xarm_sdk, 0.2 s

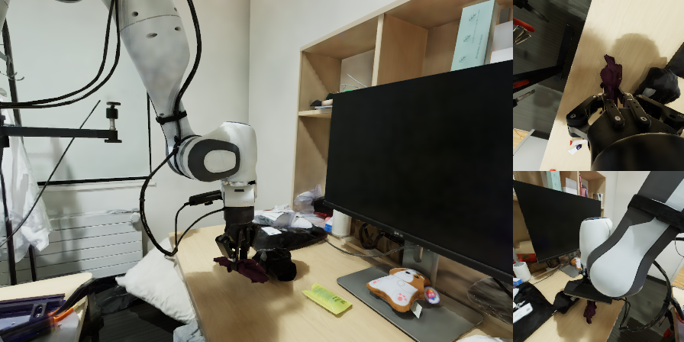R 472 101 64, 1 1 -100, 91 41 2, 27. Camera 241 -441 387, 45 88 -15, 89 -45 2
arm.set_servo_cartesian([472.0, 101.3, 63.6, 179.0, -0.2, 114.0])
arm.set_gripper_position(265)

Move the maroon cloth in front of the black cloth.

arm.set_servo_cartesian([474.1, 116.5, 56.5, 180.1, 0.1, 99.4])
arm.set_gripper_position(4)
